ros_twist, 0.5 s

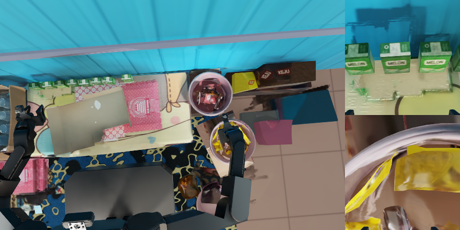R 341 -596 90, 11 3 -99, 18 -98 0, 38. L 534 324 201, 82 0 -57, -1 -100 -1, 59. Camera 342 -328 1377, 9 0 -100, -8 -100 -1

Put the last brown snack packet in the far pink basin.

right_twist: {linear: {x: -0.086, y: -0.012, z: -0.025}, angular: {x: -0.04, y: 0.20, z: 0.23}}
right_gripper: {position: 0.038}
left_twist: {linear: {x: 0.000, y: 0.000, z: 0.000}, angular: {x: 0.00, y: 0.00, z: 0.00}}
left_gripper: {position: 0.060}
